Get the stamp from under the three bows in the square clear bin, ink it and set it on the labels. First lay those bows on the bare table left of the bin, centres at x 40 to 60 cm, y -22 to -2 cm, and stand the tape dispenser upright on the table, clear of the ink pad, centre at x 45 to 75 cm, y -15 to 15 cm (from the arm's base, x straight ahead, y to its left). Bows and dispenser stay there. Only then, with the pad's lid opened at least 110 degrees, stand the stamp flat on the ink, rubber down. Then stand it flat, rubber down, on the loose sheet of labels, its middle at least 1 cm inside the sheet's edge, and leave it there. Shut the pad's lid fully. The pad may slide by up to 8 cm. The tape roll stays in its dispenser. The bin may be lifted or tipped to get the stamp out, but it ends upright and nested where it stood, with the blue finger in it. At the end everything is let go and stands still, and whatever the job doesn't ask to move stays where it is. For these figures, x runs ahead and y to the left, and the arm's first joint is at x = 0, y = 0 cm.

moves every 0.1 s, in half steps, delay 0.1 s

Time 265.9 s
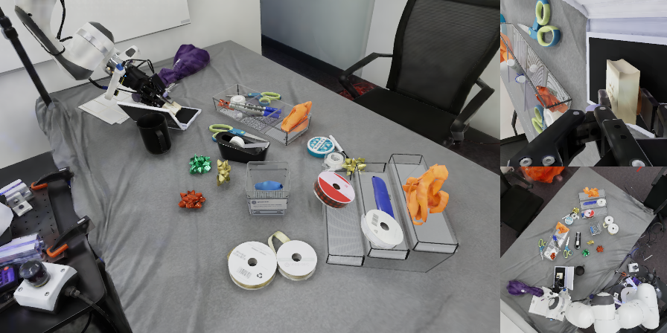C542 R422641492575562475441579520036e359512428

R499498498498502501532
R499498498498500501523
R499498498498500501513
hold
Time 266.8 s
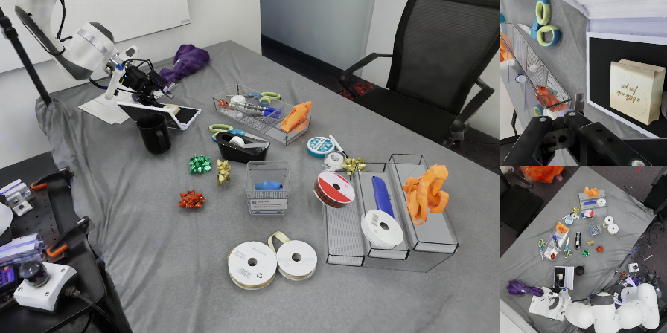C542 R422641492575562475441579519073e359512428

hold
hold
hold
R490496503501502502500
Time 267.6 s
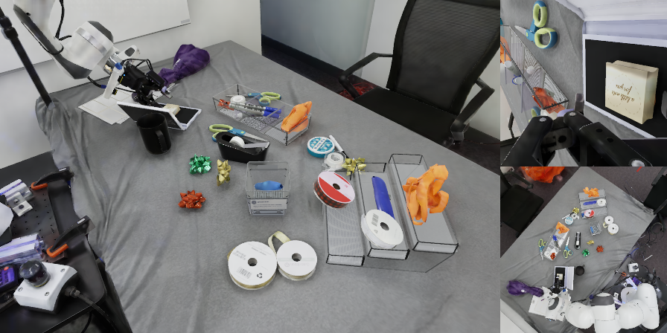C542 R420641493572564475439577520073e360512428

R507508494522500560500
R509508489525500565500
R506508486525498565500
R497510488525498565500
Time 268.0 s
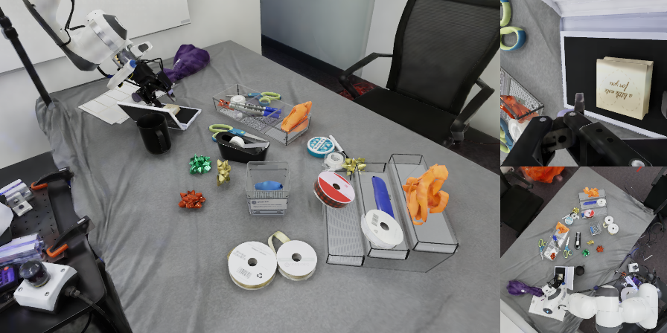C542 R422643494551584480421555527073e369508422

R489512491527498565500
R484512496527498563500
R485512498526498561500
R486510502523498550500
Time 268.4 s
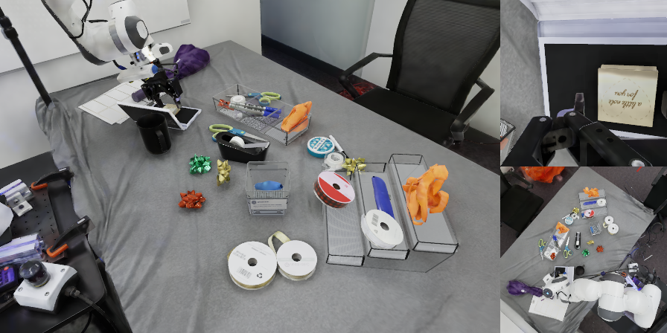C542 R422646492520597490408522531073e382506413

R489512505519498538500
R488512510515500523500
R487510512510500514500
R486506515508500506500
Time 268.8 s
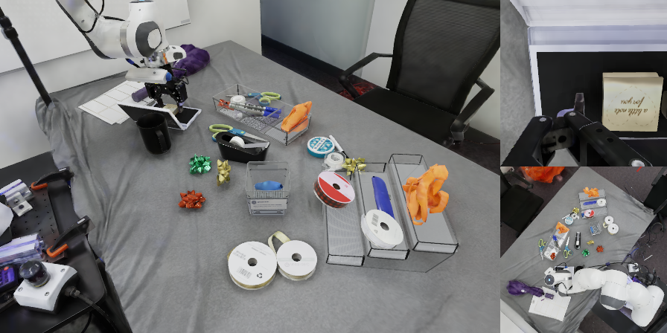C542 R422647491502600497405503532073e391507407

R489502514507500504500
R493500512507500502500
R497502511507500502500
R500502506
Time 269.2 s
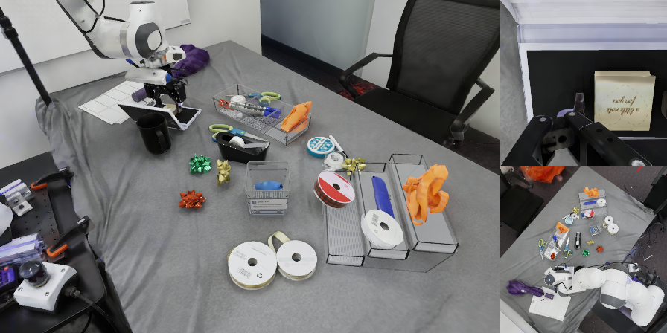C542 R421647492500600498405500532073e392507406

hold
hold
hold
hold
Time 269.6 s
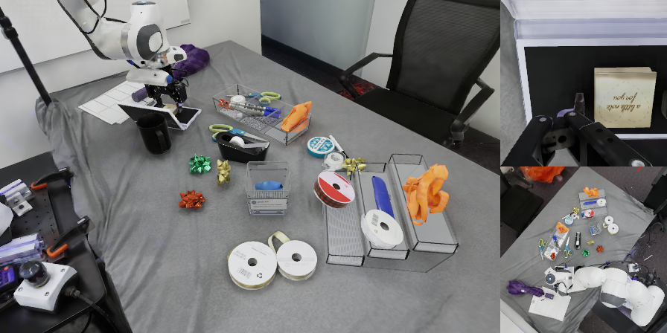C542 R421647493499600501405499532073e393508406

hold
hold
hold
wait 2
R501498498498500499460
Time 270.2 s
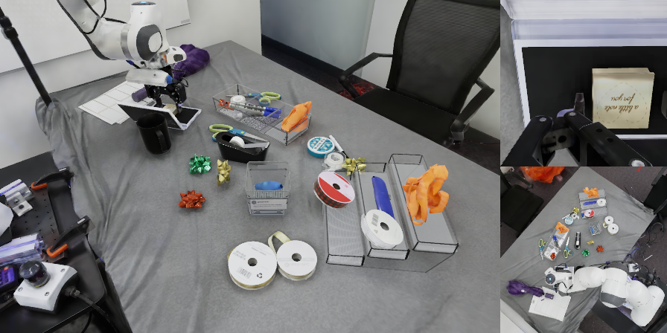C542 R421647493499600501405499532073e393508406

R501498498498500499460
R501498498498500499460
R501498498498500499460
R501498498498500499460
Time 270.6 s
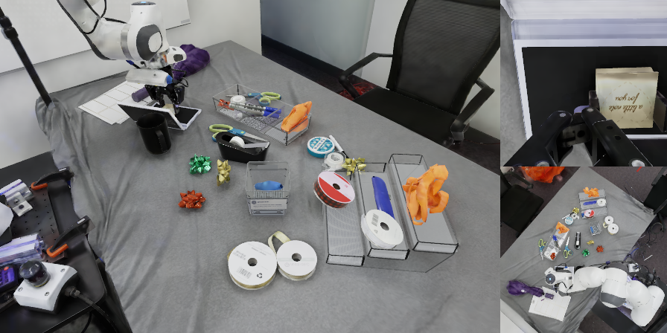C542 R421647493499600501405499532049e393508406

R501498498498500499460
R501498498498500499460
hold
hold
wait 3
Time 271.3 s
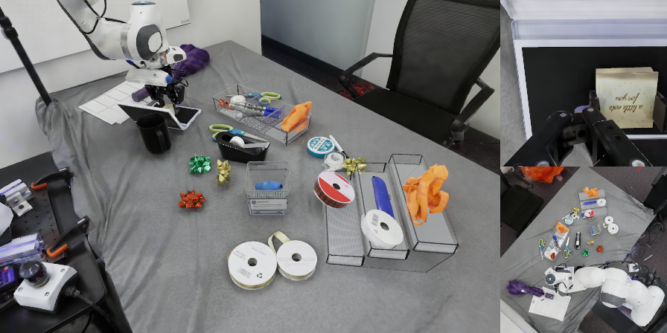C542 R421647493499600500405499531049e393508406

hold
hold
R504500501
R504500501
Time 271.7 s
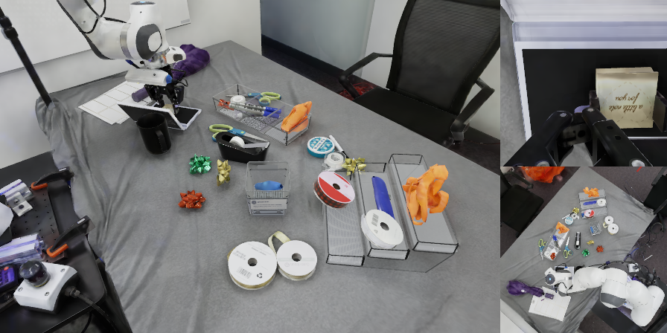C542 R420647492499600500405499531049e393508406

hold
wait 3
R499482502
R499464502
R498426501
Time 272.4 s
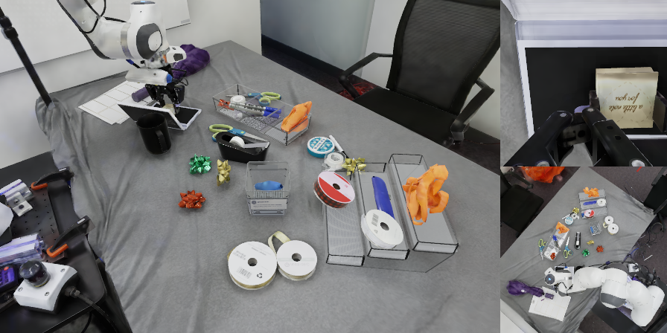C542 R421647492500600500405500531049e392507406

R496396499
R489372497
R486358494
R464364492502498506490
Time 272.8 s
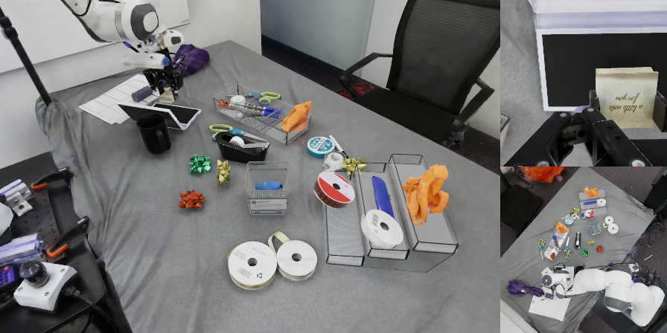C542 R423632494502600499406502533049e388501403

R447374490502498506490
R403410497502496506490
R370440505502496506490
R341474511500496506490
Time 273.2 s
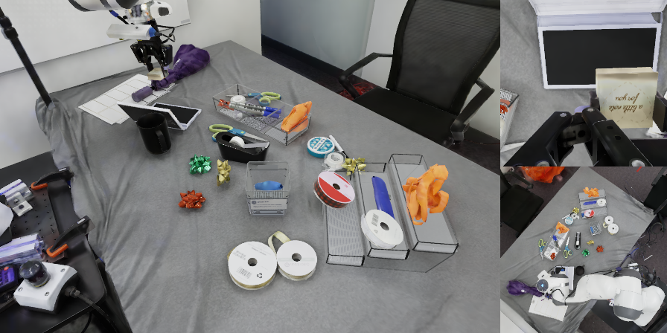C542 R416614497502600500406502533049e381491398

R326494518500498506490
R323510521
R330518523
R360540520
